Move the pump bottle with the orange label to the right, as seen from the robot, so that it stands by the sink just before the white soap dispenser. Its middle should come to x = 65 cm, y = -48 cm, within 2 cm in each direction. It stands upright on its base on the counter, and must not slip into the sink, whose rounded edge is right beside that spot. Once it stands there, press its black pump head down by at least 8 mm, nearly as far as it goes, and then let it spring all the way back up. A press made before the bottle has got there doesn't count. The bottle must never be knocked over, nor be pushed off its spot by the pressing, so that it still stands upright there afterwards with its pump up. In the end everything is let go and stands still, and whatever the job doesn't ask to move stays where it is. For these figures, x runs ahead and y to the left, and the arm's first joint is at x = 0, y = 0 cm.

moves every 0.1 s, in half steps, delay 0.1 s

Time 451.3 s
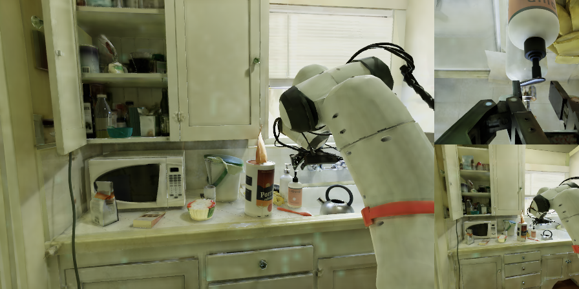C506 R599561519492574566401500488030e563490370

R491492528502500501476
R493492532503500499485
R496492531501500498494
R498494528
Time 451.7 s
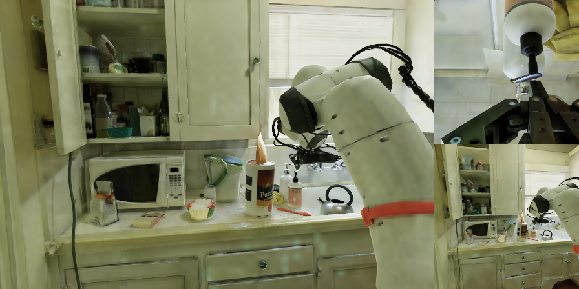C506 R598560520492574566401499488001e562491371

R499494523
R498494520
R499494519
R499492516
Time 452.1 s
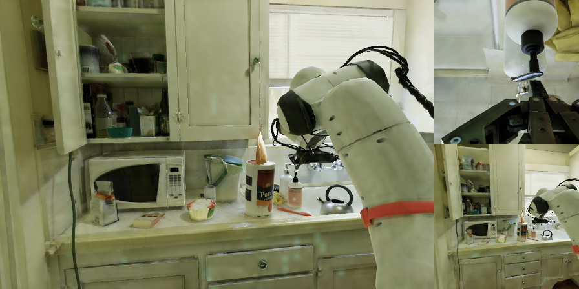C506 R598560521492575566401500488001e562491372

R499494516
R498496511
R498498506
hold
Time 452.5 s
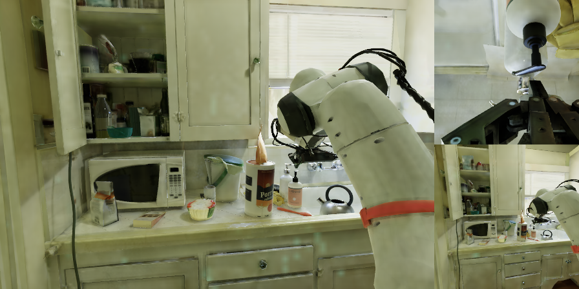C506 R598560523492574567401500488001e562492373

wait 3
R498508499
R498514499
R498518499
R500518500
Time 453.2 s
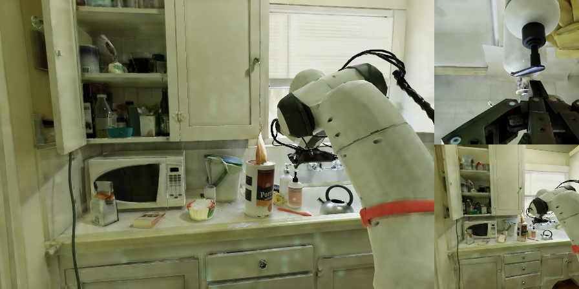C506 R597561524492575566401500488001e562493373

R501518498
R501518496
R501514496
R501510496
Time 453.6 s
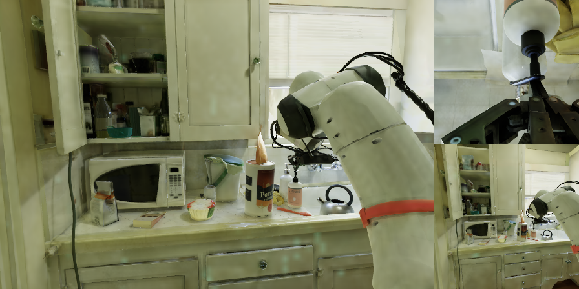C506 R597563523492575565401499488001e562493374

R501508496
R501508496
R502506494
R502508494
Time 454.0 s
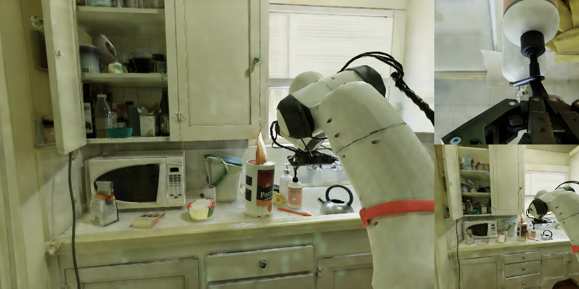C506 R597563524492575566401499488001e562493374

R502508494
R500508493
R500508493
R498508492
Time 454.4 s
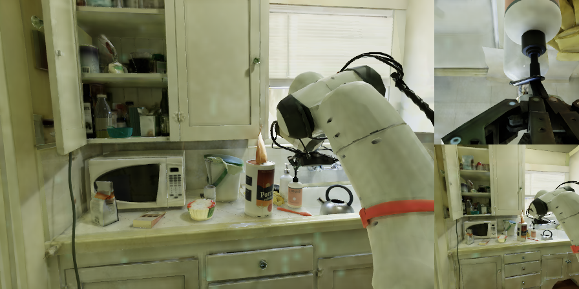C506 R597563524492574567401500488001e562493374

R498508492
R498508492
R498508492
R498508492
R499506494
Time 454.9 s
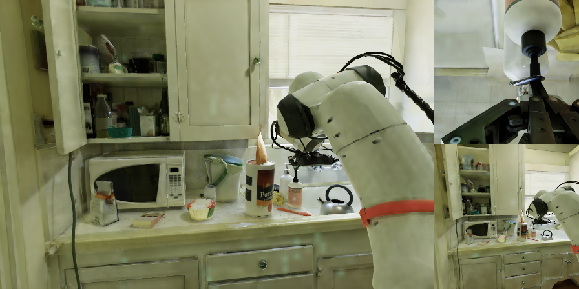C506 R597563524492574567401500488001e562493374

R499506494
R499506494
R500522490
R499536484
R498548482
R499556480
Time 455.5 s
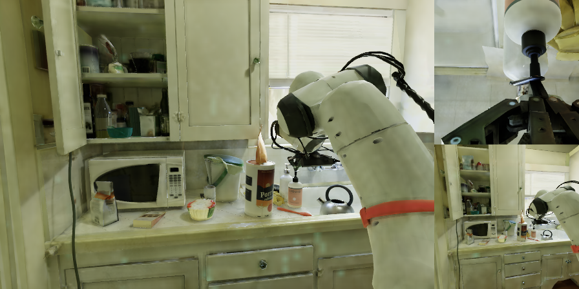C506 R597564523492572569401501488001e562493374

R501554481
R500554483493498503500
R501554484493498503500
R501550484493498503500
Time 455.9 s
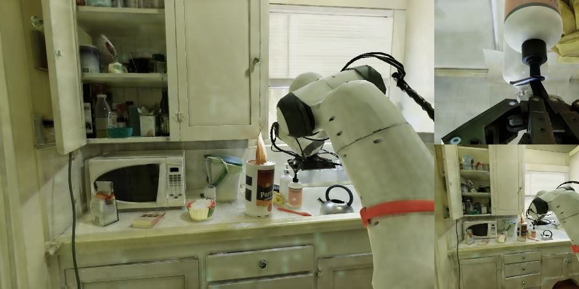C506 R597566523493572569401501489001e562493374

R500538486492498502500
R502526487490498500500
R500526486490498500500
R500526486490498500500
R500526486490498500500
R500526486490498500500
R500526486490498500500
R500526486490498500500
R500526486490498500500
R500526486490498500500
R500526486490498500500
R500526486490498500500
R500526486490498500500
R500526486490498500500
R500526486490498500500
R501512491490498500500
R501496496490498500500
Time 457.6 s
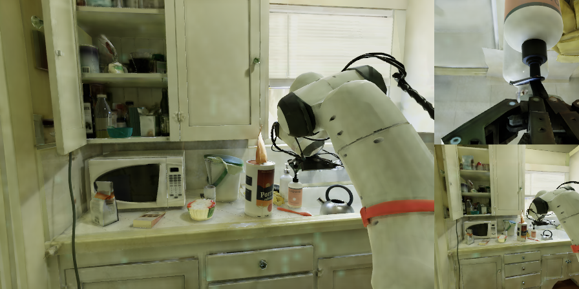C506 R597566523492571570401501488001e563493373

R501474498492500502500
R501456503491500503500
R502442489491500503540
R506432477492500504540
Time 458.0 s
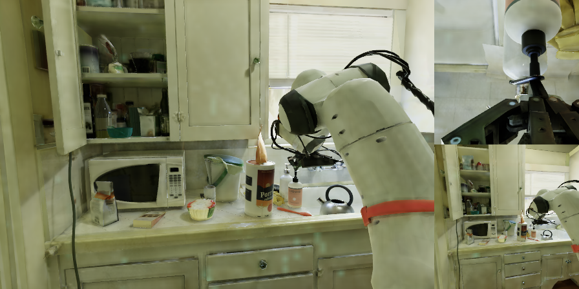C506 R597563522492573568401501487003e563491372

R507424454496502502540
R505426436498502503540
R502438423498500506540
R500448430498500506540
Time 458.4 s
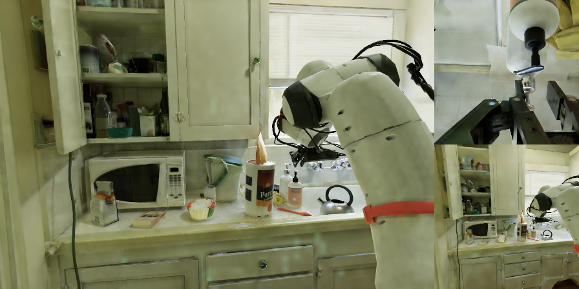C506 R599556516493574567401502487039e565487366

R503456439501502506540
R504460449502504504540
R504464459502504504533
R504466466501504503524
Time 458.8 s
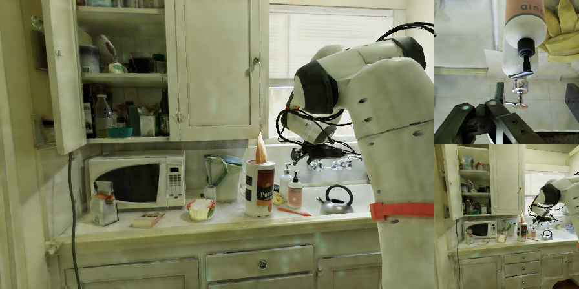C506 R599554509491574566401501486069e568482359

R507464473501504503515
R509464477503504502506
R509462480
R510464482
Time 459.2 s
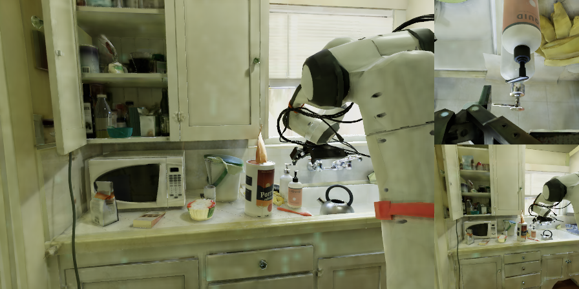C506 R599554505491575566401501486088e570479355

R510464485
R508464491
R509464497
R509466501
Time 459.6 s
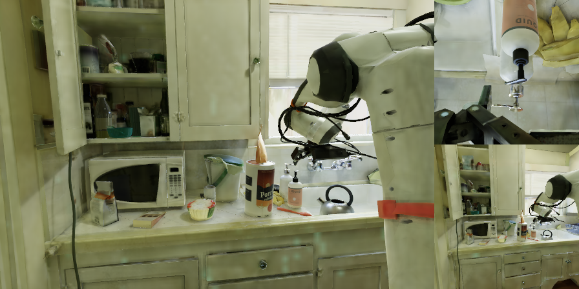C506 R599553502491575566401500486088e572478352

R509466504
R511466505
R511466505
R508470506
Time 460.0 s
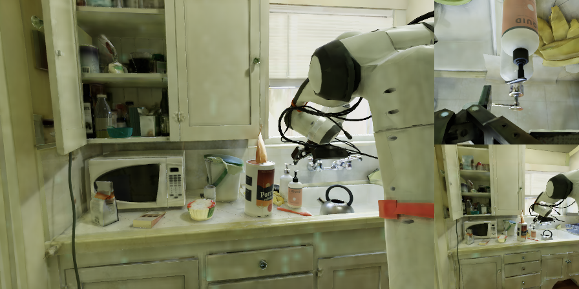C506 R599553502491574566401500486088e573477352

R504476505
R501484506
R501492506
R499498504
